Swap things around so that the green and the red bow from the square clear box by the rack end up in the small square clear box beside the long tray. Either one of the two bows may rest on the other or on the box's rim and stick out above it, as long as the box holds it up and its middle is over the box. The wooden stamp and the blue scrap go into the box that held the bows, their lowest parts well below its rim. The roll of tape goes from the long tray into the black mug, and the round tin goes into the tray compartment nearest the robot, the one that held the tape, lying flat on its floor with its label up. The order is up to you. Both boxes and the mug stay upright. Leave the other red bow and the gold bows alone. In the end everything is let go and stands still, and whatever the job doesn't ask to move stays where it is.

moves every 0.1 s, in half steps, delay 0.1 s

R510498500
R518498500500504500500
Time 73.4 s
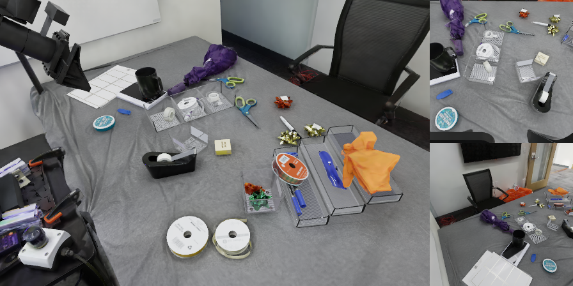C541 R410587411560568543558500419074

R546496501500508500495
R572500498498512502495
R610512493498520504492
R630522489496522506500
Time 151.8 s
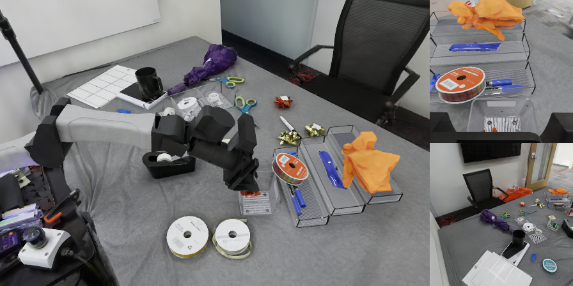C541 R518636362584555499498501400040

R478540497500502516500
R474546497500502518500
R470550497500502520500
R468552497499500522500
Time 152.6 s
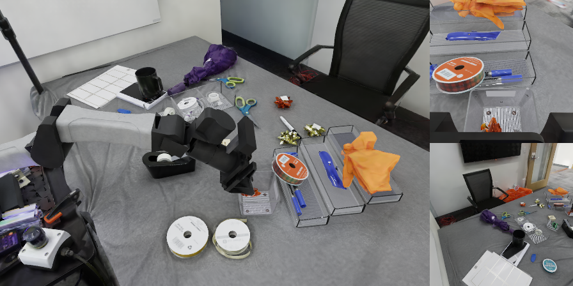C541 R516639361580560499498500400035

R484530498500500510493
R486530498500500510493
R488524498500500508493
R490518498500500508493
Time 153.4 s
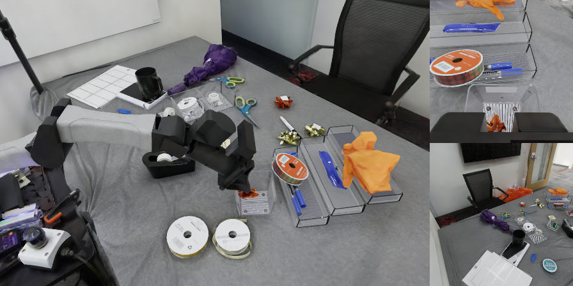C541 R514641361578563498498500400006

R500510500500500502495
R500506500
R500504500
R500504500
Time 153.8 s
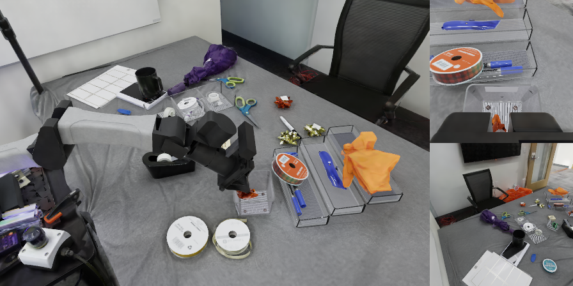C541 R514642361577564498497501400000

R500504500
R500504498
R498504500
R498504500
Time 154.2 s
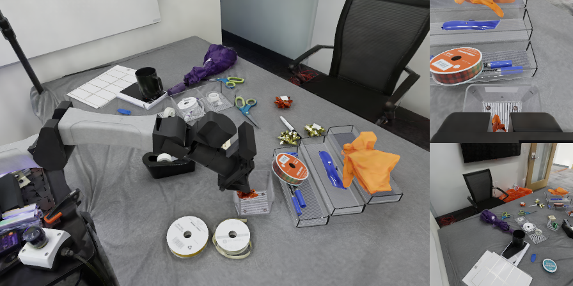C541 R514642361577564498497501400000

hold
hold
R498504500
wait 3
R502494500
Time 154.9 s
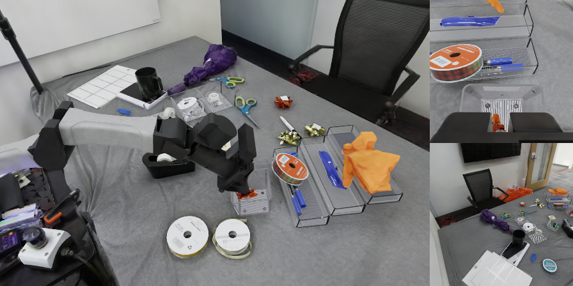C541 R513643361576565498497500400000

R502492500
R502492500
R500492500
R500492500
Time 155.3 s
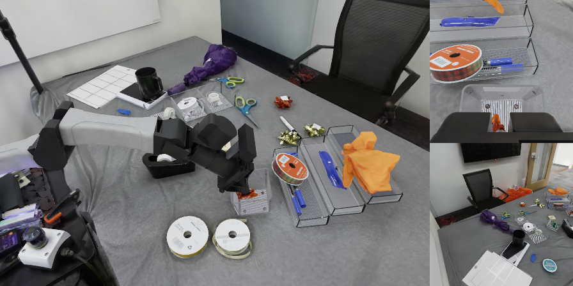C541 R513644361577564498497501400000

R500492500500500498540
R500492500500500498540
R498492500500500500529
R500490506502498500508
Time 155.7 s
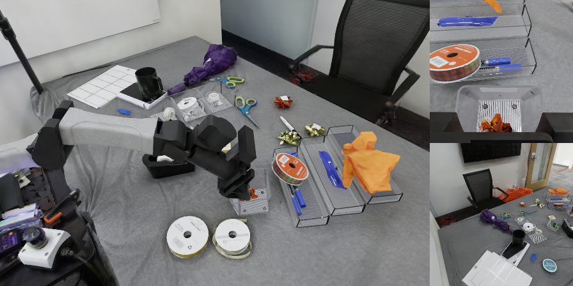C541 R513645360576565498497500400036

R506480508
R510478506
R510476506500498494500
R512478504500500492500
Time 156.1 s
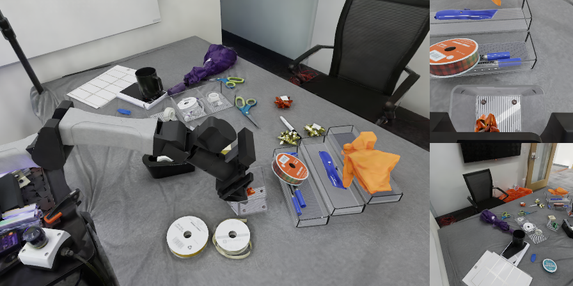C541 R512645360575566498497500400040

R510486504
R508490500
R508490500
R508490500
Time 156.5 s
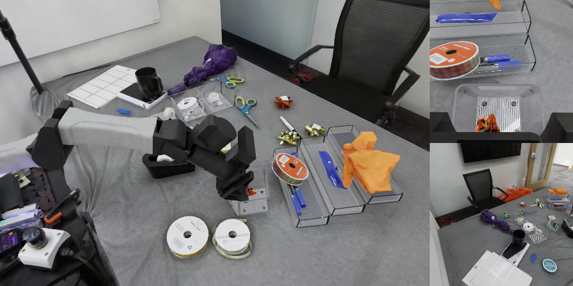C541 R512644360575566498497500400040

R506490500
R504492500
R502496500
R498496500
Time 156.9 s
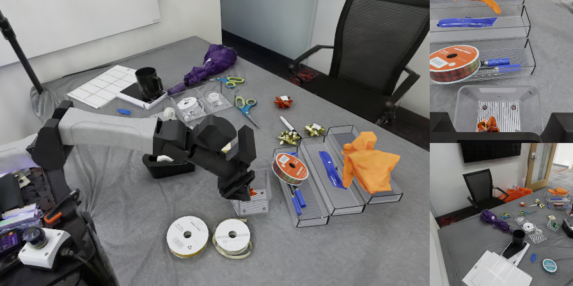C541 R514644360577564498497500400040

R498494500
R498494500
R498494500
R498494500
R498494500
R498494500
R498494500
R498494500
R498496500
hold
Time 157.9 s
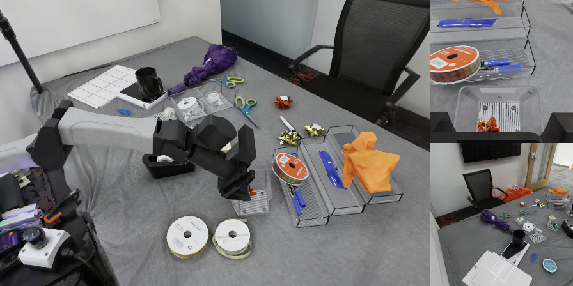C541 R514643360577563498497500400040

hold
R496504500
R498504500
R498504500
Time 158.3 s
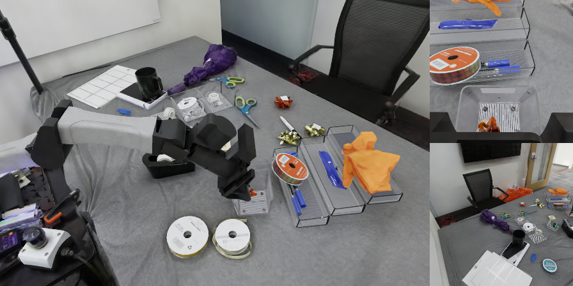C541 R514643360577563498497500400040

hold
hold
R504506502
R508510504500500498500
R514514504500500494500
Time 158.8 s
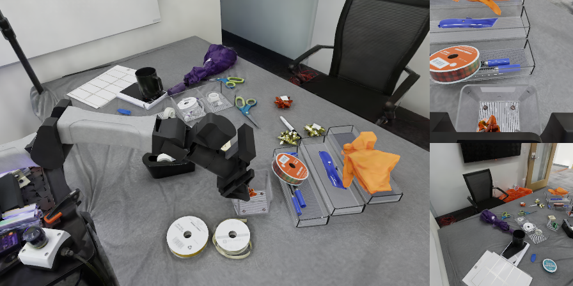C541 R513643360577564498497500400040

R516538504500500494500
R518546504500500494500
R520540504500500492500
R520538504500500492500
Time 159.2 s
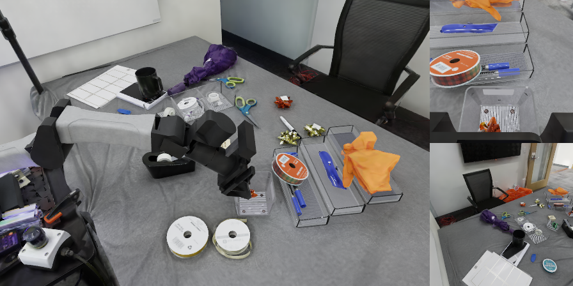C541 R514640360578563498497500400040

R518542504
R512546504
R512546504
R512546504
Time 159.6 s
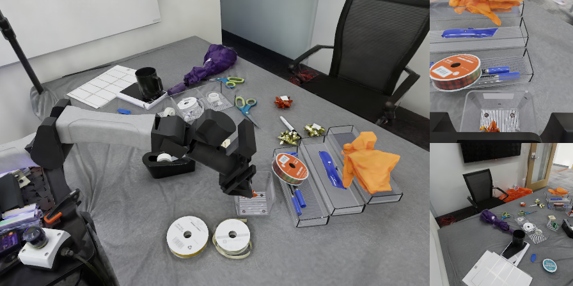C541 R515639360579561498497500400040

R510548504
R510546504
R506538504
R502524502
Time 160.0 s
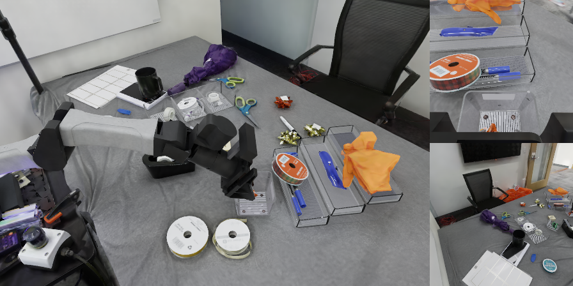C541 R516643360580560498497501400040

R498512502
R494514502
R494514502
R492514502
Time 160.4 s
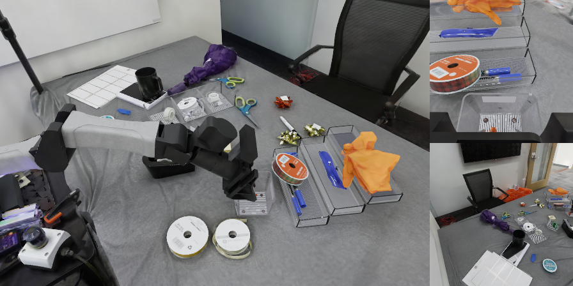C541 R517643360581558498497501400040

R492514502
R492516502500500506500
R492514502500500506500
R492514502
R492514500
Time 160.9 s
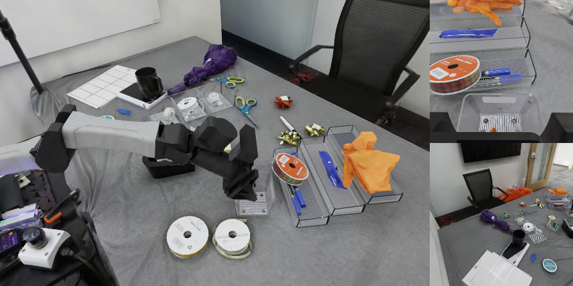C541 R518643360581558498497501400040

R492514500
R486514500500500508500
R482516502500500512500
R476518501500500514500
R474516501500500516500
R476516501500500514500
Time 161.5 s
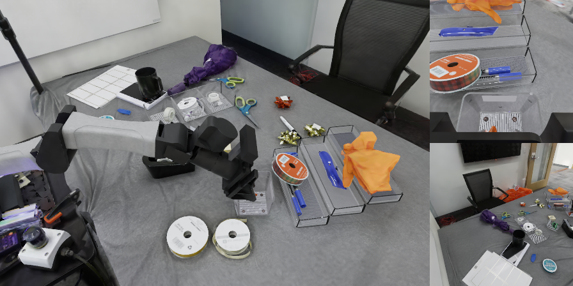C541 R517643360581559498497501400040

R478516501500500512500
R484512500500500510500
R484514500500500510500
R484512500500500508500
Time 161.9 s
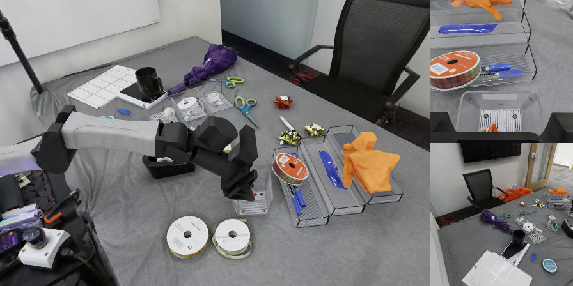C541 R516644361579561498496501400040

R488510500500500506500
R490510500
R492510500
R492508500
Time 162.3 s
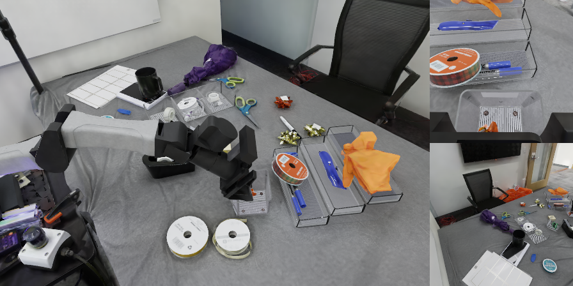C541 R515644361578562498496501400040

R492508500
R492510500
R492508500
R492508500
R492508500
R492508500
R492508500
R494508500
R494508500
R494508500
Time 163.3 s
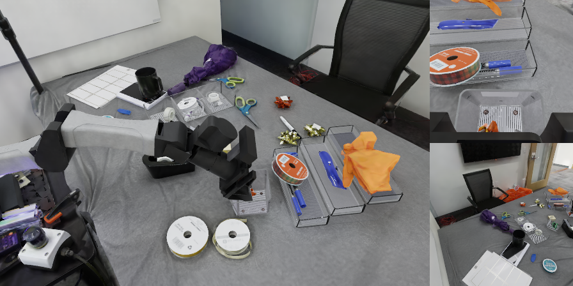C541 R515644361578563498496501400040

R494508500
R496506500
R496506500
R496506500
R496506500
R498506500
R498506500
R498506500
R498506500
R498506500
R498506500
R498506500500498502495
R498506500500500502495
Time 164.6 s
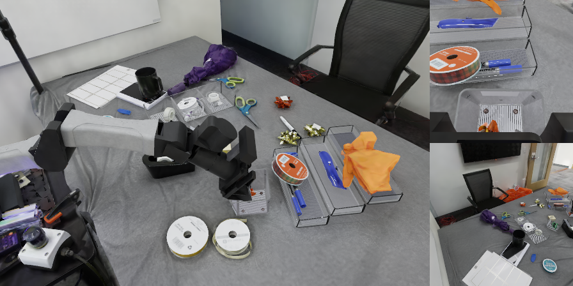C541 R514644361578563498496501400039

R498506498500500502493
R500502494500500500493
R504500494500500498493
R508490494498500494493
